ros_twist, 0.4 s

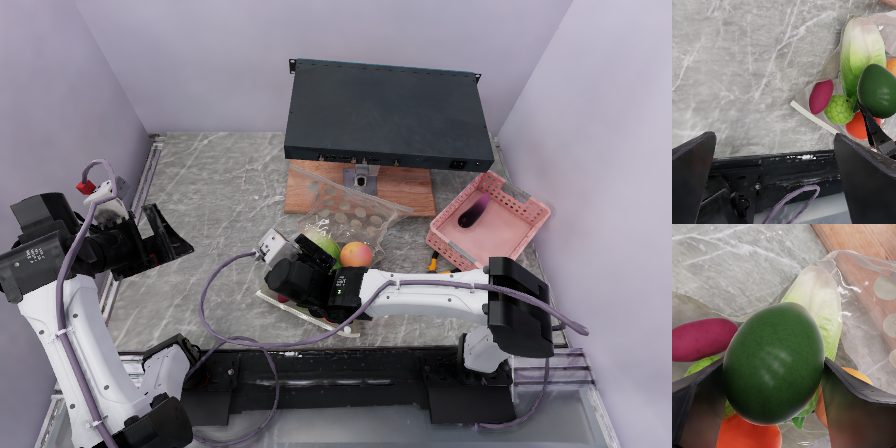R 205 57 141, 74 36 -57, 64 -64 43, 65. L 175 304 260, 64 -27 -72, 11 -90 43, 88. Camera -122 9 855, 52 -3 -86, -2 -100 2

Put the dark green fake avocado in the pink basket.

right_twist: {linear: {x: 0.000, y: 0.001, z: -0.002}, angular: {x: -0.01, y: -0.01, z: -0.02}}
right_gripper: {position: 0.026}
left_twist: {linear: {x: 0.000, y: 0.000, z: 0.000}, angular: {x: 0.00, y: 0.00, z: 0.00}}
left_gripper: {position: 0.088}
